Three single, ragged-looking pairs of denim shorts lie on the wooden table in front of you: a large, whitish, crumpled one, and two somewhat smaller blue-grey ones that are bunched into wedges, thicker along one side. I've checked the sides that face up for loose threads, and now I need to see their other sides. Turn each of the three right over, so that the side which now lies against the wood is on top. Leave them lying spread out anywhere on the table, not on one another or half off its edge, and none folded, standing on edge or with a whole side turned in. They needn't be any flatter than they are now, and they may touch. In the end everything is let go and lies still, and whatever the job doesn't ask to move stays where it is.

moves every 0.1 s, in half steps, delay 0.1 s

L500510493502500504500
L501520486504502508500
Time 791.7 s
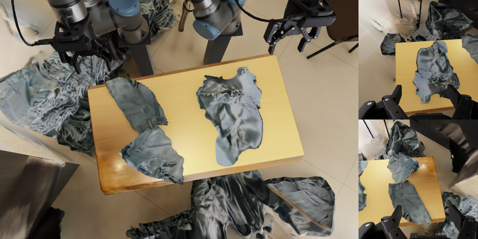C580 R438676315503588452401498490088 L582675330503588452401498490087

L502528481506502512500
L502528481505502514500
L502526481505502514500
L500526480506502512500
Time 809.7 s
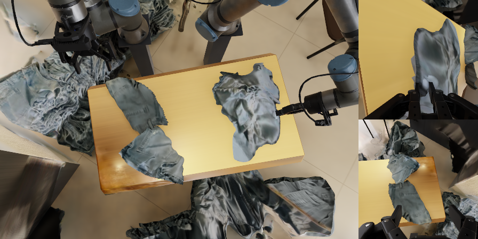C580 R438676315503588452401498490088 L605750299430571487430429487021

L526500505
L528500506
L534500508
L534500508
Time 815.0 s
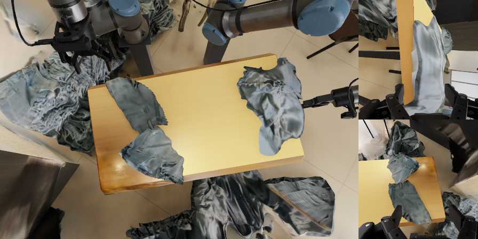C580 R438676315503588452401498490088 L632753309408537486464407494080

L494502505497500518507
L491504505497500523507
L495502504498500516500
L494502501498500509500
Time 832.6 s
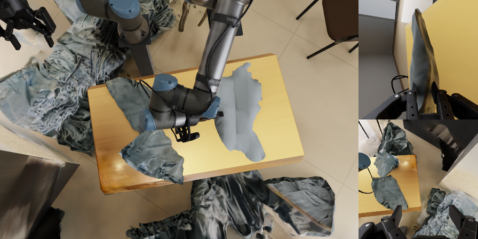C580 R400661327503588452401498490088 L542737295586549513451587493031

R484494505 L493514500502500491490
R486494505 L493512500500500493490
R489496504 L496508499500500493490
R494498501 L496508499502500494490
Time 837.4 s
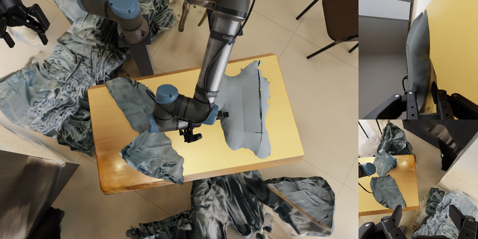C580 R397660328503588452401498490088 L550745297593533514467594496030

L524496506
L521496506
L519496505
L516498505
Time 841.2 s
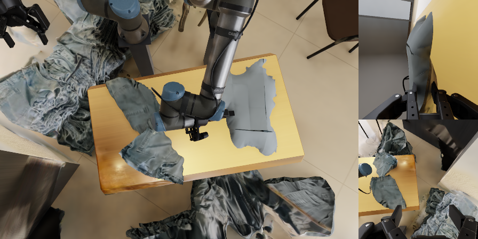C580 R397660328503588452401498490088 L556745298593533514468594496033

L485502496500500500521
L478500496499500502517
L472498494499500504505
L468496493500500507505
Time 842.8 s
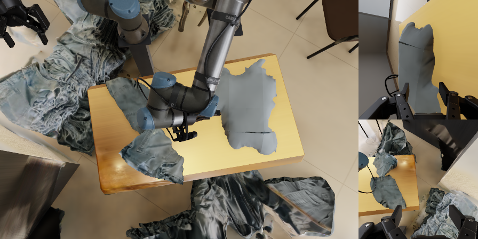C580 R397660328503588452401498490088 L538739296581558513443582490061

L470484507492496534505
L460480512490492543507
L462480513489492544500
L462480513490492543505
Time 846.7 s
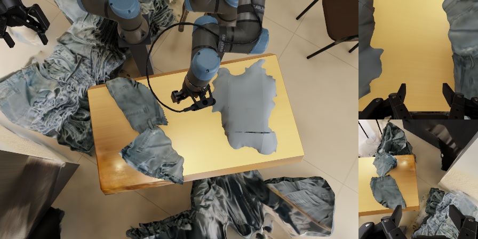C580 R397660328503588452401498490088 L507733312481598490409479465073

L475504516490496525500
L476502514489496527500
L475502513490496525500
L475504513489496527500
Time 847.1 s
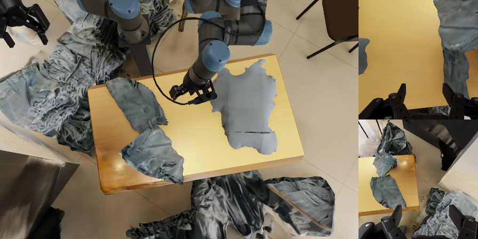C580 R397660328503588452401498490088 L503734314465592483415462464073

L473506512491496528500
L476506512490496525500
L474506508490496525500
L472508506488496526500
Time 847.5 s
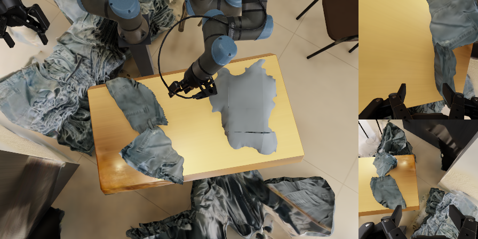C580 R397660328503588452401498490088 L498735316452585477423447465073

L474508505489496527500
L475508503490496523500
L476508502491498521500
L476512502491496521500
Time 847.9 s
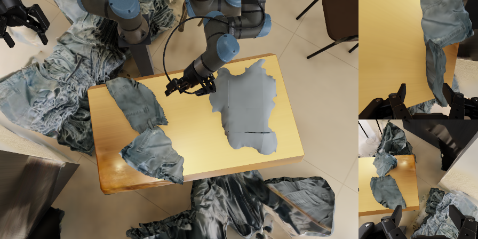C580 R397660328503588452401498490088 L493736317440574470433433468073

L482510501492498517500
L484510501493498515500
L486508499495498514500
L485508496495498514500
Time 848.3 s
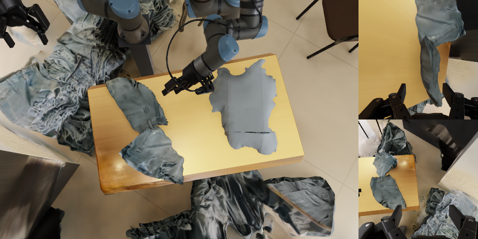C580 R397660328503588452401498490088 L490738317434567467440426471073

L487508497493498512500
L488508499494498511500
L490508500495498509500
L491504498497498508500
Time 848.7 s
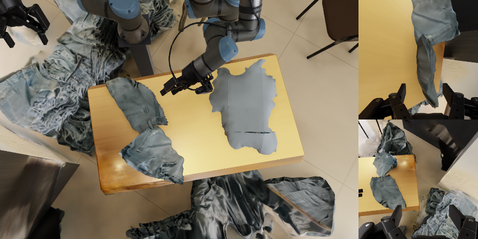C580 R397660328503588452401498490088 L487739317429560463446420473073

L491504498497500508500
L493504500497500508500
L494506498498500506500
L494506498498498506500
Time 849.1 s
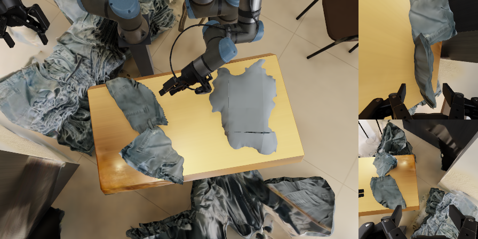C580 R397660328503588452401498490088 L486739317427556462450417475073

L494504498498498506500
L494504501498498506500
L496504499
L496504499499500504500
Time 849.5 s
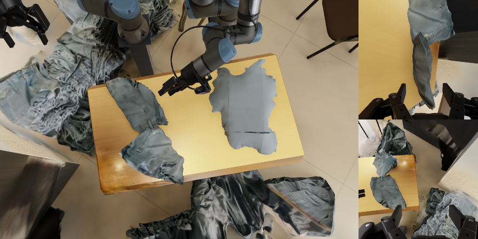C580 R397660328503588452401498490088 L485740317425553460453415476073

L496504499
L496502499498500506500
L496504499
L496504499498498506500
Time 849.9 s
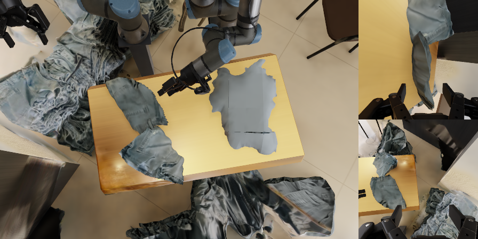C580 R397660328503588452401498490088 L484741317424550460455414477073

L496504499
L496504499498500506500
L496504499
L496504499
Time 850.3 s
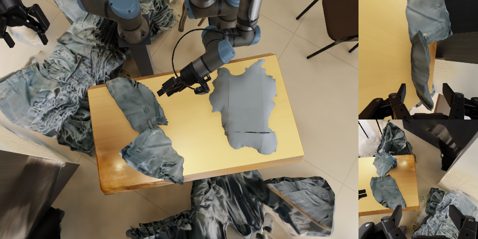C580 R397660328503588452401498490088 L483741317423548459457412478073

hold
hold
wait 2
L492506494499500502495
L485510491499500502495
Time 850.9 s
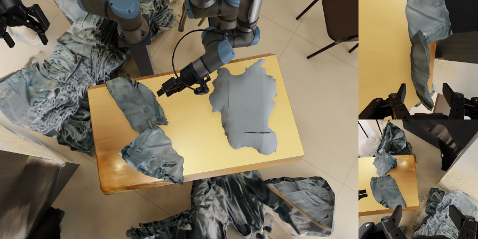C580 R397660328503588452401498490088 L482741317422547459458412478073

L479512489500500500495
L480510490
L482510491
L486510492500500500494
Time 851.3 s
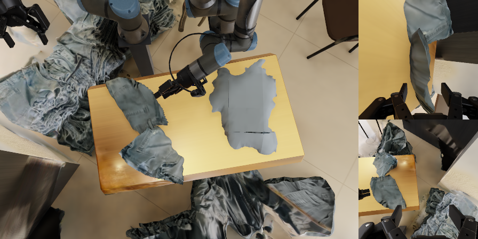C580 R397660328503588452401498490088 L479743315422547459458412478069

L488508493500500500494
L488508493500500500495
L488508493
L489506494
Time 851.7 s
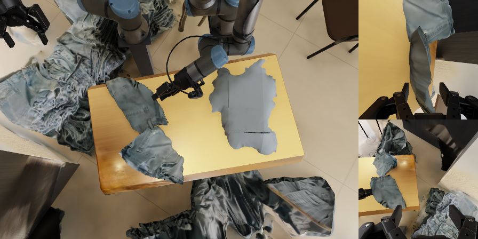C580 R397660328503588452401498490088 L476745313422547459458412478063

L491506495
L491504495
L492506494
L495502496
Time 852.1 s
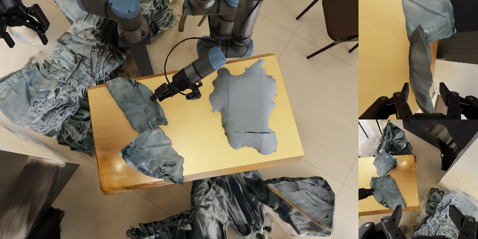C580 R397660328503588452401498490088 L475746313422547459458412478063

L497504498500500500493
L496502499500500500493
L494504498500500500493
L495502496
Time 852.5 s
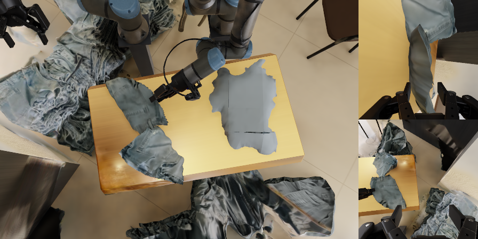C580 R397660328503588452401498490088 L474746312422547459458412478056

L495504496
L495502496
L494504498
L497502498
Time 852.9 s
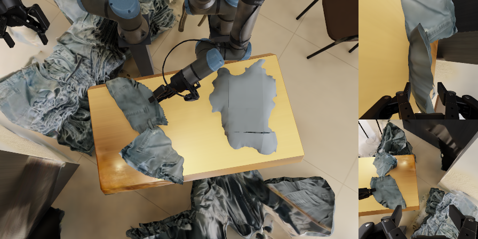C580 R397660328503588452401498490088 L473747312422547459458412478056

L497504498
L497502498
L495504496
L497502498
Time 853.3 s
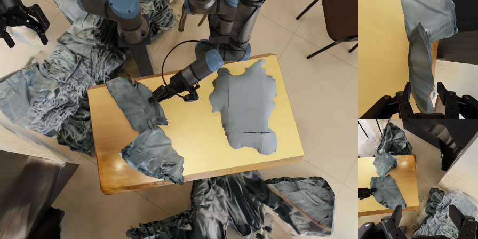C580 R397660328503588452401498490088 L473747311422547459458412478056

L497502498500500500492
L496502499500500500492
L497502498500500500460
L498502499500500500460
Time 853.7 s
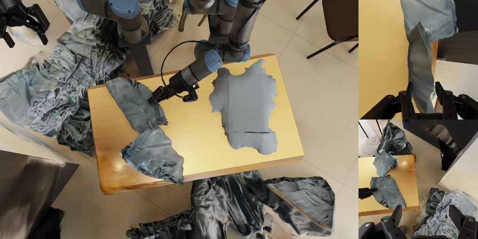C580 R397660328503588452401498490088 L472748311422547459458412478047

L500500500500500500460
L500500500500500500468
L500500500500500500483
L500500500500500500487
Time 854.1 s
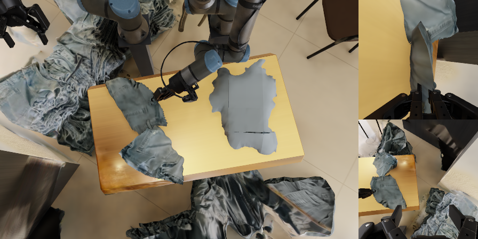C580 R397660328503588452401498490088 L472748311422547459458412478013

L500500500500500500487
L500500500500500500487
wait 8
L503482502504500495490
L506462505506500489490
L511442506508500483490
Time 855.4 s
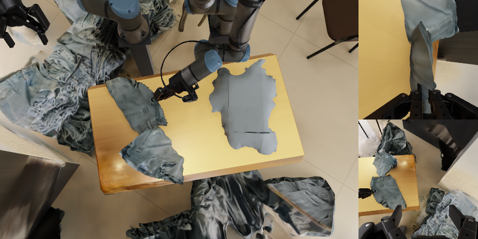C580 R397660328503588452401498490088 L472747311423549459457413477013

L512438504509500482490
L518434503511502476490
L522432504514502473490
L526428505514502468490
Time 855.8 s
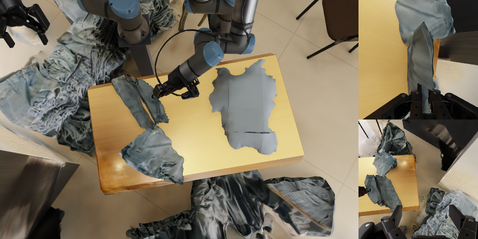C580 R397660328503588452401498490088 L475736312430561464446421471013

L528428504516502469490
L518452503509502479490
L507480500503502492490
hold
